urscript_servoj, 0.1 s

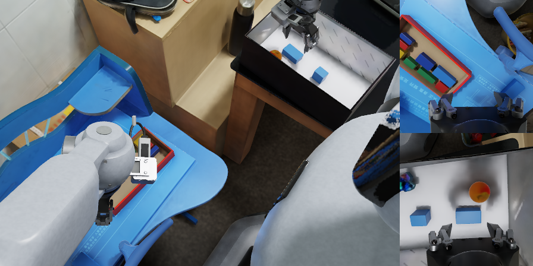R joints -85 -29 14 110 30 -26 -46, 291 -505 55, -3 -17 -98, 98 -22 0, 69. L joints -55 -58 104 -115 -10 24 57, 414 146 89, 17 14 -98, -63 78 1, 78. Camera 126 184 912, 24 -33 -91, -81 -58 0
servoj([-1.4798, -0.5103, 0.2500, 1.9186, 0.5310, -0.4491, -0.8048]) # right
rq_move(60) # right
servoj([-0.9623, -1.0172, 1.8066, -1.9987, -0.1812, 0.4257, 0.9925]) # left
rq_move(35) # left

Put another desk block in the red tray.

servoj([-1.0083, -0.9393, 1.8048, -2.0096, -0.2499, 0.4960, 1.0381]) # left
rq_move(33) # left
